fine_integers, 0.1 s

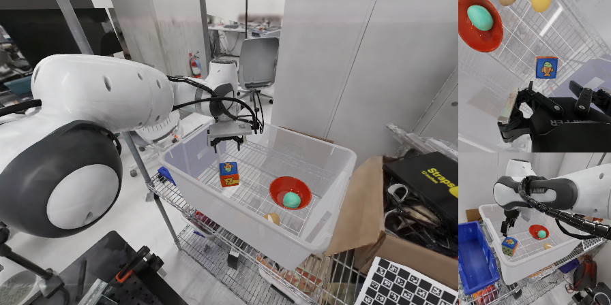R 778 152 168, 2 2 -100, -70 71 0, 89. Camera 328 -232 671, 58 48 -65, 61 -79 -4
77810,15186,16784,-11869,28865,148,8876

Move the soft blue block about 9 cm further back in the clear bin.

77528,15015,16672,-11832,28956,114,8871
